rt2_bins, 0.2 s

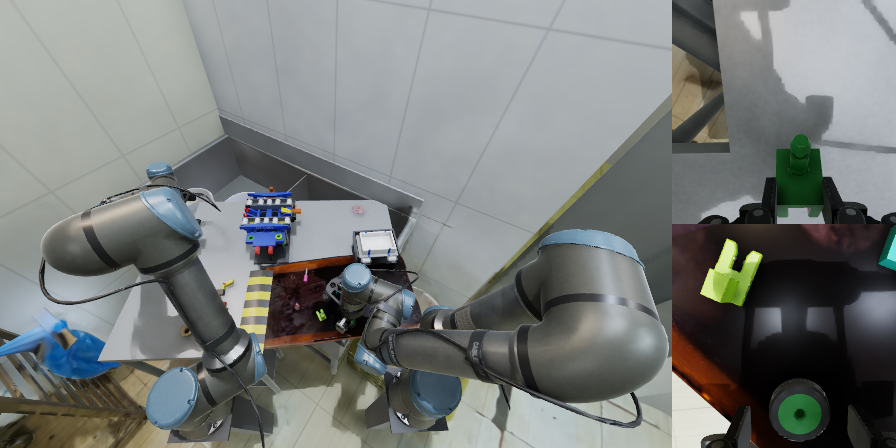R 232 -130 27, 1 0 -100, 78 -63 0, 67. L 566 502 74, -17 0 -99, 0 -100 0, 32. Camera -92 -51 951, 63 -4 -77, -4 -100 2

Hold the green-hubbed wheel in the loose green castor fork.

0 128 128 125 128 128 128 61 128 128 128 128 128 128 255
